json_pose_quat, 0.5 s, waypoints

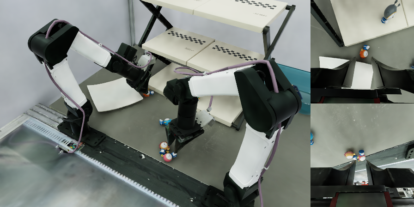R 92 -54 58, 0 0 -100, -49 -87 0, 35. L 324 225 51, 67 -30 -68, -41 -91 1, 51. Camera -395 -261 700, 65 38 -65, 51 -86 0
{"right": {"position": [0.092, -0.054, 0.058], "rotation": [0.001, -0.968, 0.251, 0.000], "gripper": 0.035}, "left": {"position": [0.324, 0.225, 0.051], "rotation": [0.086, 0.896, -0.189, 0.392], "gripper": 0.051}}

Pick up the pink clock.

{"right": {"position": [0.090, -0.057, 0.028], "rotation": [0.003, -0.971, 0.238, 0.002], "gripper": 0.034}, "left": {"position": [0.334, 0.219, 0.031], "rotation": [0.085, 0.895, -0.190, 0.395], "gripper": 0.052}}
